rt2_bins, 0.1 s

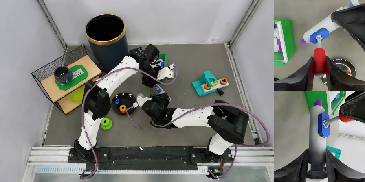R 287 -79 102, 91 0 -42, 41 -23 88, 32. L 336 -24 149, -4 -51 -86, -99 14 -4, 22. Camera -157 31 965, 48 3 -87, 1 -100 -3

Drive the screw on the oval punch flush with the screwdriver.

0 128 128 128 128 128 128 255 128 128 128 128 128 128 255
